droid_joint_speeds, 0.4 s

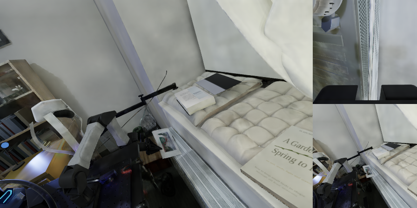R joints 68 165 73 39 57 -45, 292 301 -164, 90 -1 -43, 43 5 90, 4. Camera 400 -387 457, -1 91 -42, 90 -17 -39

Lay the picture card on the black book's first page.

[0.00, 0.01, 0.01, 0.01, -0.01, -0.01, 1.00]
